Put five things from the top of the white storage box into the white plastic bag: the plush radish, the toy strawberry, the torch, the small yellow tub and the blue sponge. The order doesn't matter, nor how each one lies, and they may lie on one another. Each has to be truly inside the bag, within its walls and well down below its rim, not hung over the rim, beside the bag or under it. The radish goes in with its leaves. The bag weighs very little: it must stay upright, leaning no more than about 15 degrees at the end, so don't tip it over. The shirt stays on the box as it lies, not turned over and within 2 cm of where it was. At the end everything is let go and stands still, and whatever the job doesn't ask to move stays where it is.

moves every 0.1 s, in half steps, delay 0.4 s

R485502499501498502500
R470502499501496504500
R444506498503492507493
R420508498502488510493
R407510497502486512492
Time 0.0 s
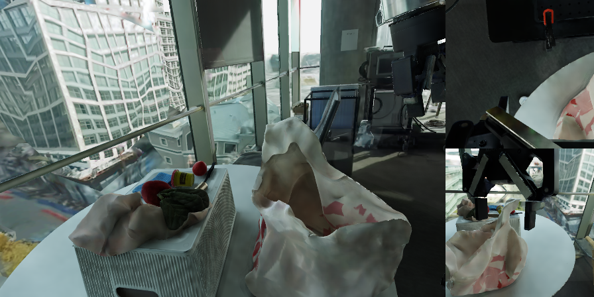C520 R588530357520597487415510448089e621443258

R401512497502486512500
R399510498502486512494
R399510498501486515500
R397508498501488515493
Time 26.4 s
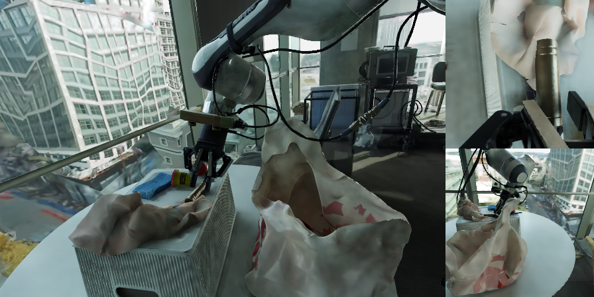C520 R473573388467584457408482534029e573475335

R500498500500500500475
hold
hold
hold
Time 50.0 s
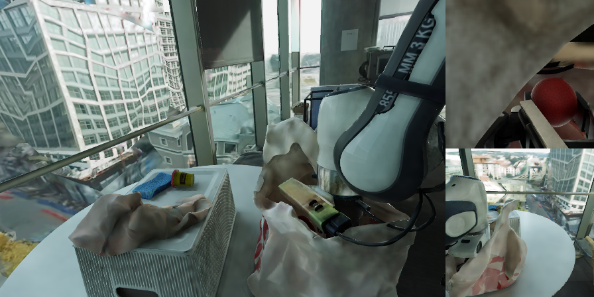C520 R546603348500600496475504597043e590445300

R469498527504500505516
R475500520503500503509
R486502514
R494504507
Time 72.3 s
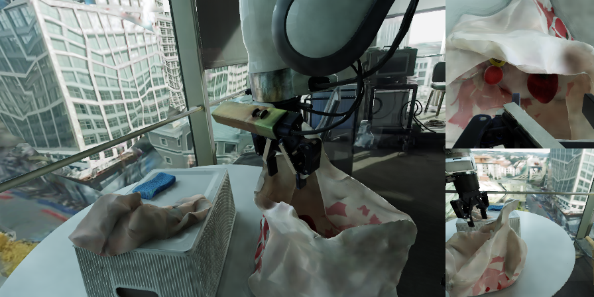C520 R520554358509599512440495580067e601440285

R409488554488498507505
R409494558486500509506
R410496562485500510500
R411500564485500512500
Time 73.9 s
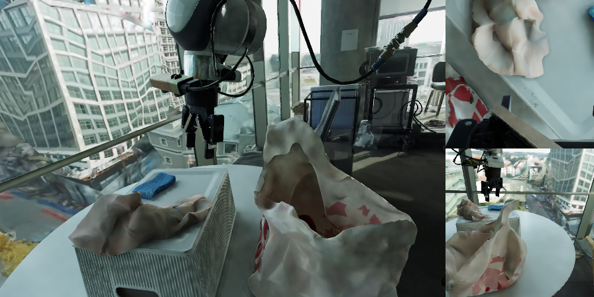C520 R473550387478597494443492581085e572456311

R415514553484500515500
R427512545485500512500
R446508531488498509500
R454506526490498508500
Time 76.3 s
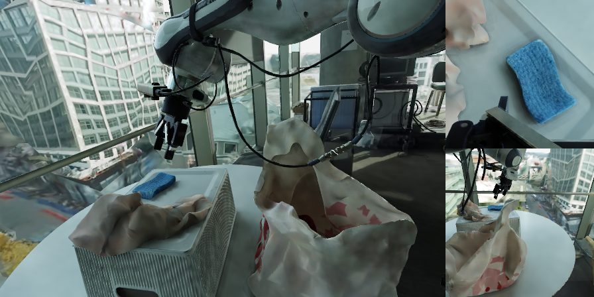C520 R446555405458588477446496584089e557489333

hold
hold
R503500503
R497512499
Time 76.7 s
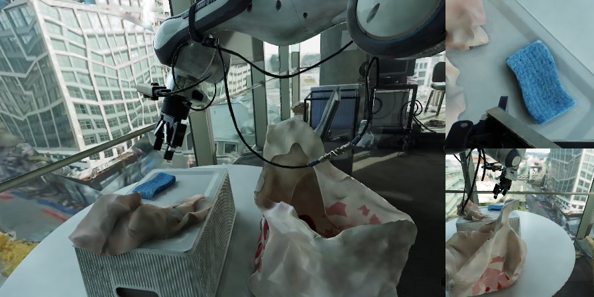C520 R446555404458588477446496584089e557490333

R492524497
R484544491
R475564490501502497500
R469574490
R467572493
R472560500
R476548505
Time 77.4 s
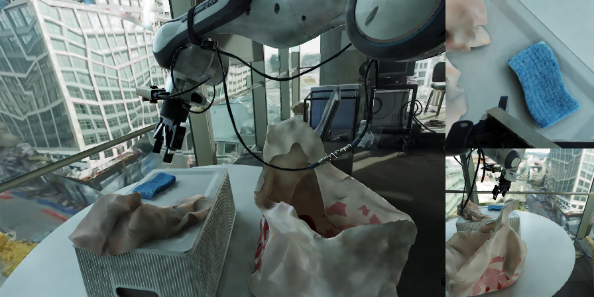C520 R445559403459588476445497584089e556491333

R482536509
R485530512
R487526511
R489520511
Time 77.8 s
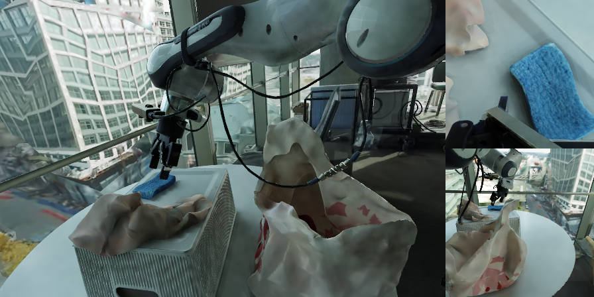C520 R441569400460588476446499584089e554496332

R488520509
R488520509
R488522507
R488520509
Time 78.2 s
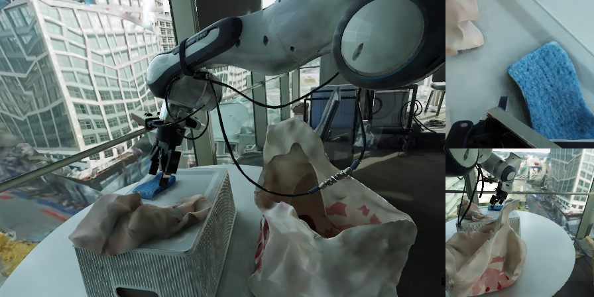C520 R440573400460588476446499584089e552498333

R490516508
R492512507
R493508509
R493504509
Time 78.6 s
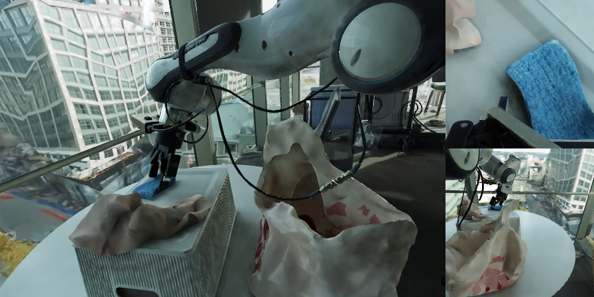C520 R439575400460588476446498584089e552499333

R493502509
R494504507
R496504506503500501460
R499502503500500500460
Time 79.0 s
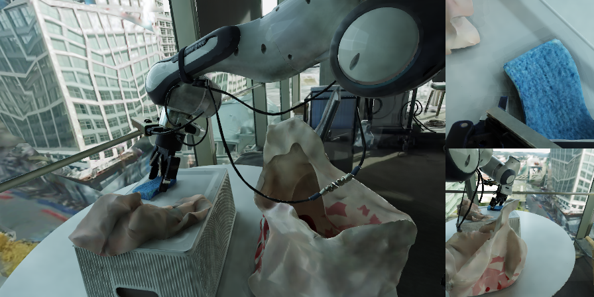C520 R439576400460588476446498584089e552500333

R501502502500500500460
R501500502500500500460
R502500499500500500460
R502502499499500498460
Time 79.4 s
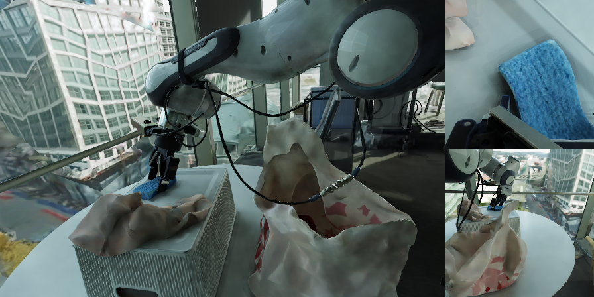C520 R438576401459588477447497585076e552500333

R502500499499500498460
hold
hold
hold
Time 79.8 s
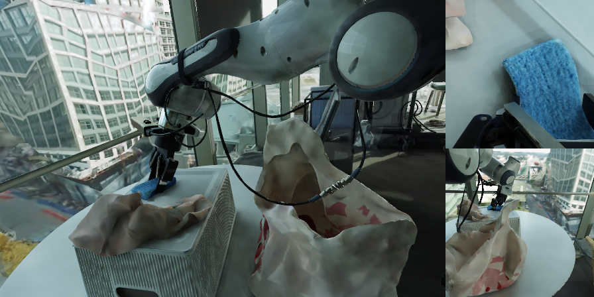C520 R438576401459588478447497585066e552501333

R504502499
R504502499
R503500497
R503500497
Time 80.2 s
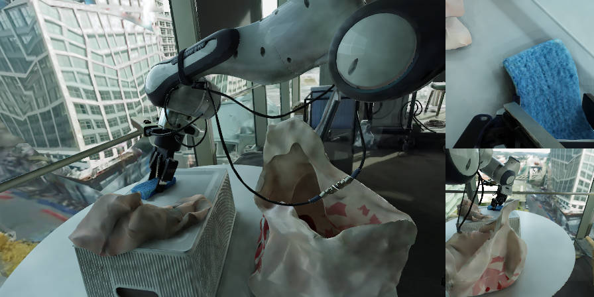C520 R438576401459588478447496585066e551501333

hold
hold
hold
hold
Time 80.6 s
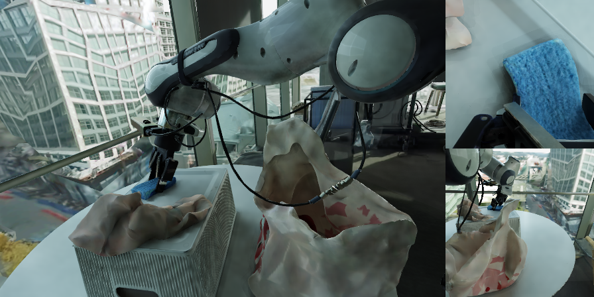C520 R438576401459589478447497585066e551501333

R504486499
R506470498
R511442494
R514416491
R536410482504500494490
R560416471510500486490
R584436457513502478490
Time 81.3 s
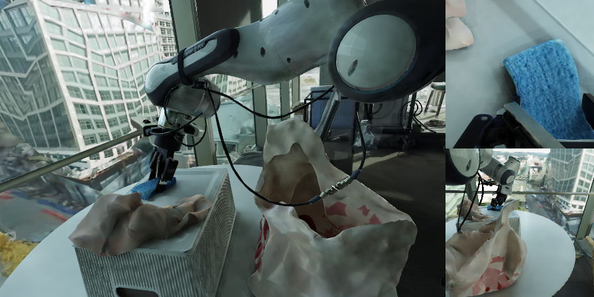C520 R438575401459588477447497585065e552500333

R601452449515502473490
R612462445519504471490
R617466447521506471490
R619468447524506472490
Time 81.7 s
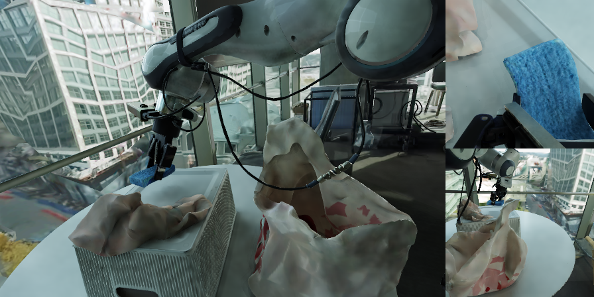C520 R443563399464591481446497584065e554489329

R621466448524506472490
R621466446522506474490
R621464446522506474490
R619466447523506476490
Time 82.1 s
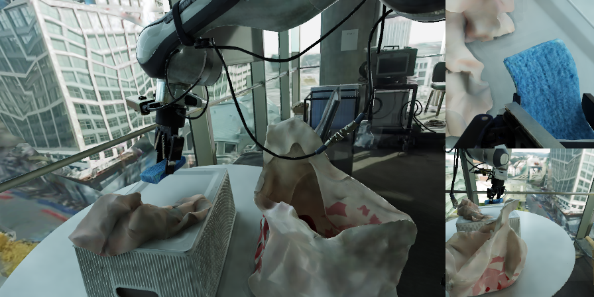C520 R455559393479597490446497584065e558474321

R619466447523506476490
R616468445521504477490
R614468446522504479490
R614470444520504480490
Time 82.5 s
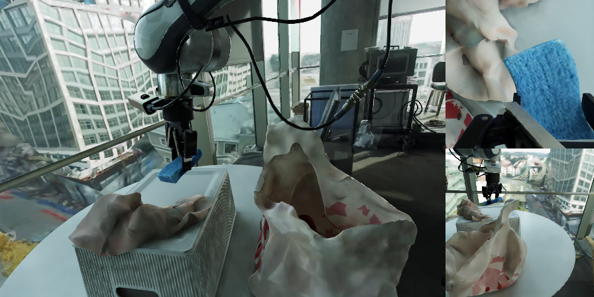C520 R468555387494600501448496585065e563463312

R615472442519504478490
R616474439518502478490
R618474438517502477490
R618476438518502478490
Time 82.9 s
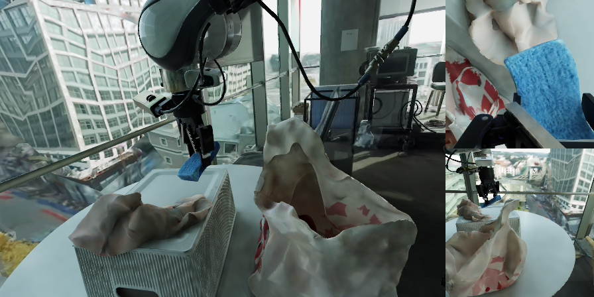C520 R480552383506599511449494586065e569456305

R617476437518502478490
R615480437518502478490
R615484435515500477490
R615488435515500477490
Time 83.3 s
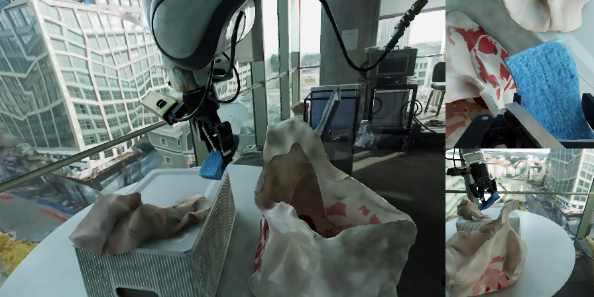C520 R493548377520596521449491586065e575450298

R615492435515500477490
R612500434514500480490
R611504432514498480490
R609514431512498481490
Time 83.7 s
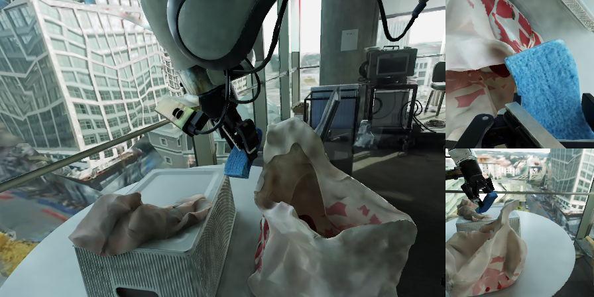C520 R509545371535588532450489586064e583445292

R607522432509496479490
R599538433506496483490
R593552435503496486490
R578568441498494490490
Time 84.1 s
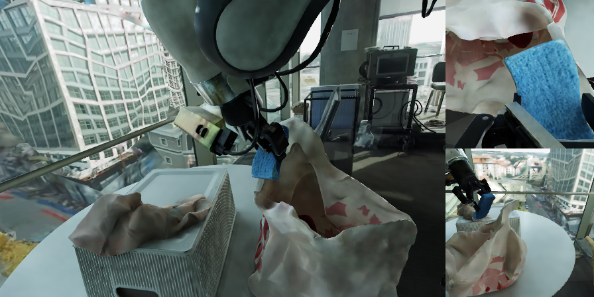C520 R520545365545581538450487586064e588443289

R567580445493494494490
R548592456486490503490
R534600466480488510490
R523606481472488517490
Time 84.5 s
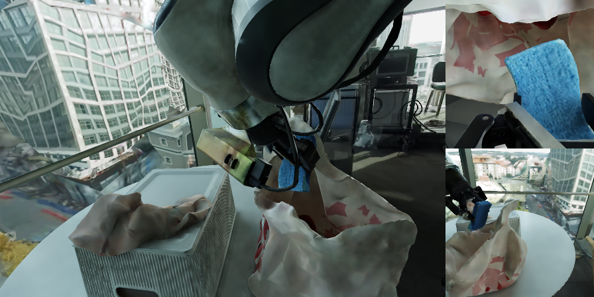C520 R532551358552574541449488585064e592442287

R519610495465486520490
R517610506456484525490
R514610508449482530490
R512604504448480532490
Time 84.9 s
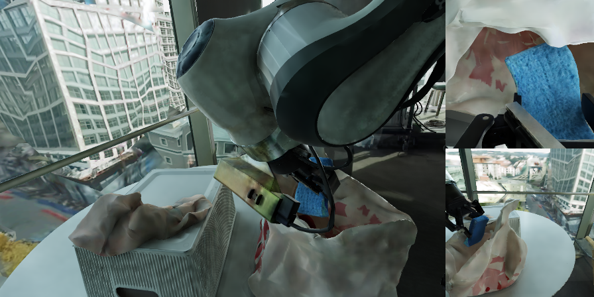C520 R536563354550577540446491584064e591442288

R508596499449478534490
R507588489451476535490
R506578481457478533490
R505562479466480528490
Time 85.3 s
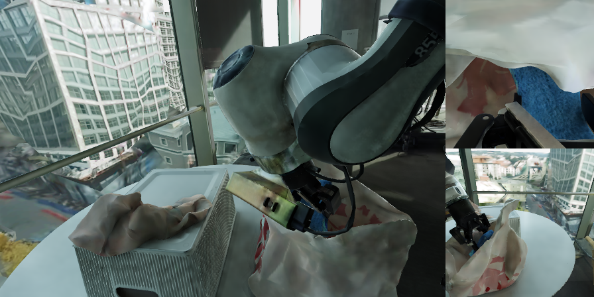C520 R537579359537589526440502580064e590443292

R505552474473482525490
R503542475476484522490
R505536474480486520490
R507530478484488519490
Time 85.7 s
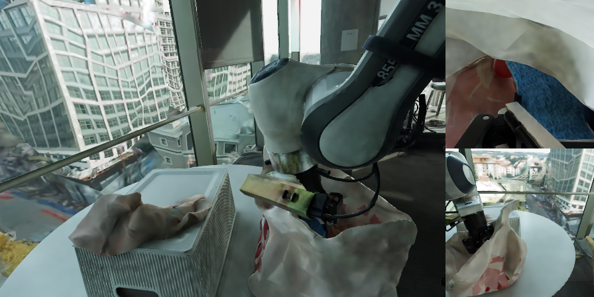C520 R537588359524596512433508574064e588444296

R507524480487492516490
R509522478489492515490
R509522478489492515490
R508522476489492515490
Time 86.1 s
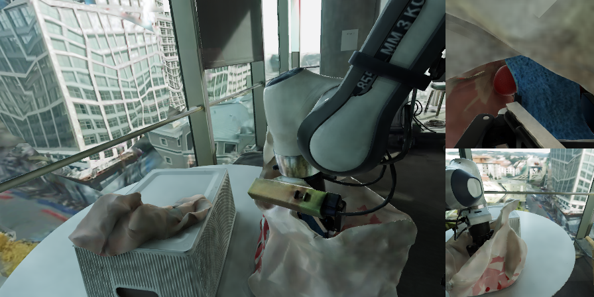C520 R537594358516599503428510568063e586445298

R509518478490494514490
R508514482493496511490
R509510484497496510490
R508506486499498509490
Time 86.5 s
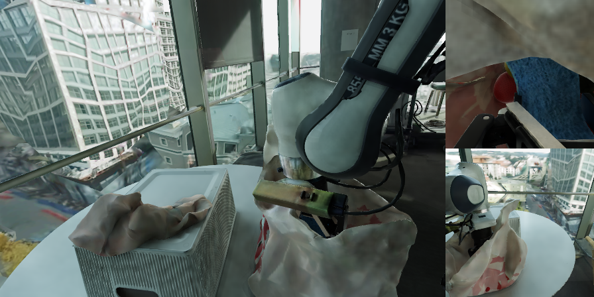C520 R537596357513599499425510566063e585446299

R508506486498498507490
R508504486498498507519
R508502488498498507519
R505500492498500505519
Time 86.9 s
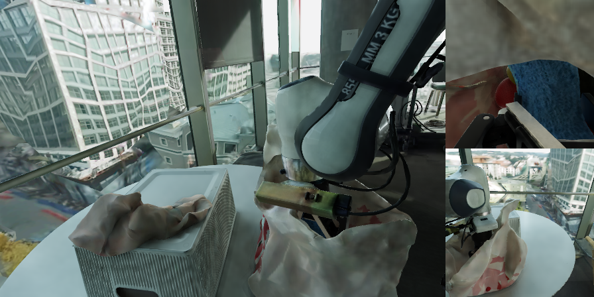C520 R537597356511599498424510565063e585446299

R504496494499500503511
R499492496
R497490497
R497492499
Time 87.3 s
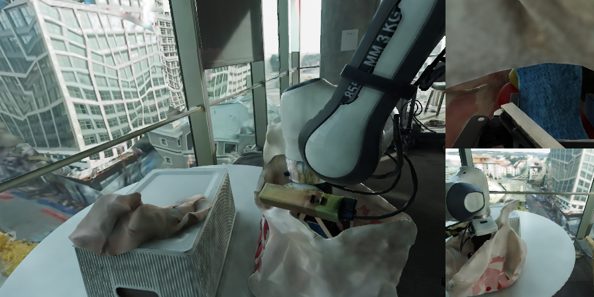C520 R538599355509600497424509564079e585446300

R499494498
hold
hold
hold
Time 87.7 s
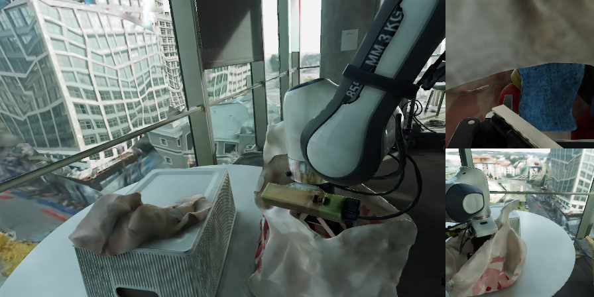C520 R538598354508600497424508564081e586446299

hold
hold
hold
hold
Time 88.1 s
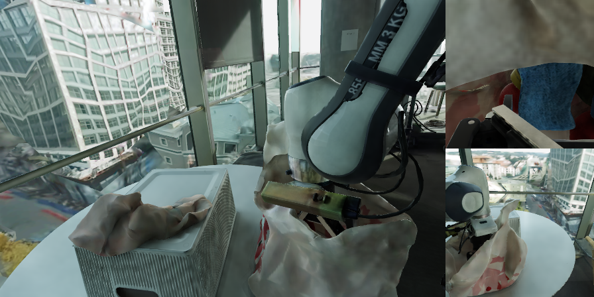C520 R538598354507600497424508564081e586446299

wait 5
R497484503
R497470503503502501500
R495444504504508500500
R494422502507512502500
R494404502511516502500
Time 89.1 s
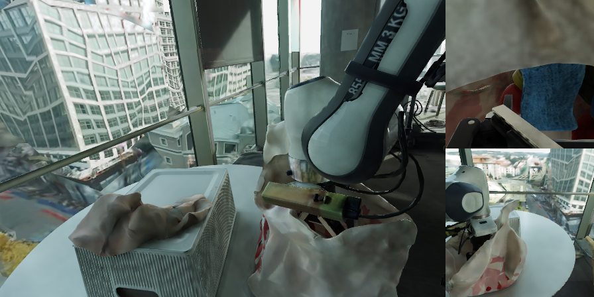C520 R538598354508600496424508564081e587445298

R496396500514520503500
R497394497516522503500
R499396492516522503500
R500400489512520504500
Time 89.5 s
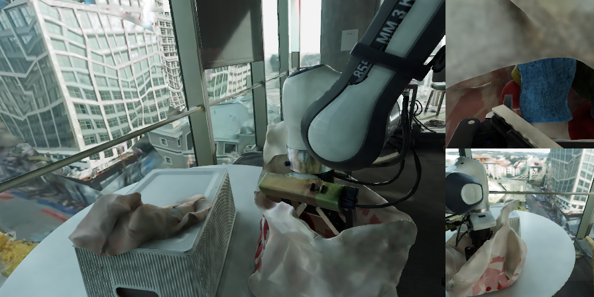C520 R537590355507600498427507568081e592443295

R502402489510516505500
R503404492506512504500
R503402497501510504500
R502402499500506504507
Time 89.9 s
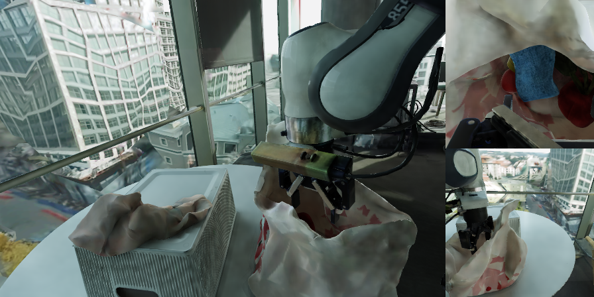C520 R536574355506600503435501576081e603441287

R497400503498506505508
R493402503496506506506
R490404502494506507500
R489404500494506507500
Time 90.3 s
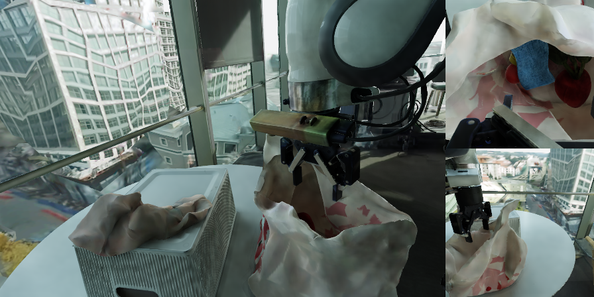C520 R536560354504600504439499579083e612440281

R487404500492506507500
R487434500493504505500
R487462500495502504500
R489488500
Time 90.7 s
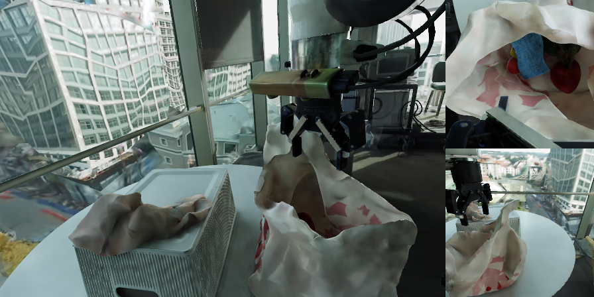C520 R536544354503600502442499581089e619441276

R489502500
R489504500
R489504500
R490504502
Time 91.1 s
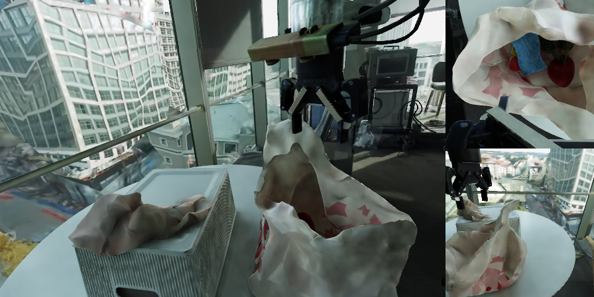C520 R536537355501600501443500582089e622441274

R491504504
R493502505
R494502507
R496502506
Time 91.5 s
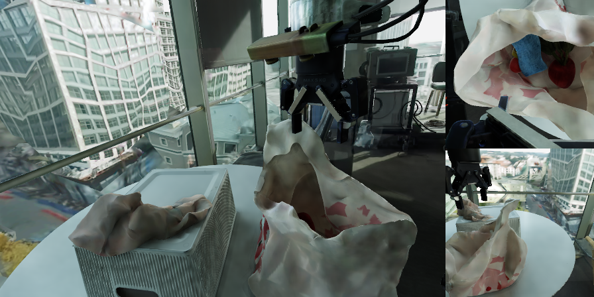C520 R536537354501600500444500583089e621441275

R498500505
hold
hold
hold
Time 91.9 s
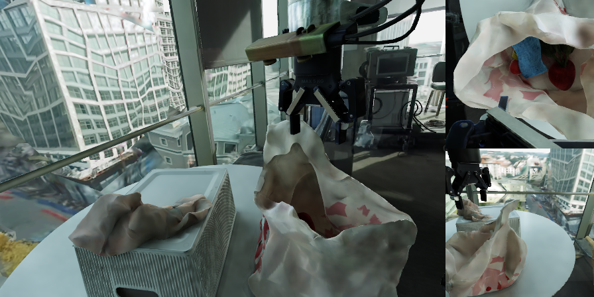C520 R535537354501600500443501582089e621441275

hold
hold
hold
hold
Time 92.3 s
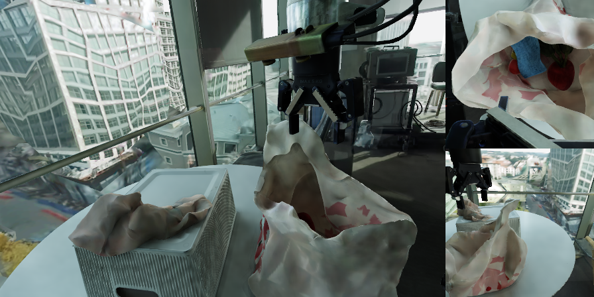C520 R535537355501600500443501582089e620441276

hold
hold
hold
hold
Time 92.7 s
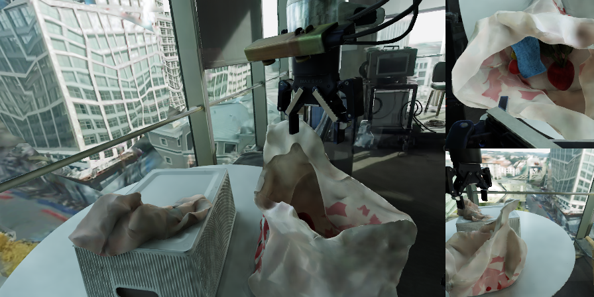C520 R535537355501600500443501582089e620441276

hold
hold
hold
hold
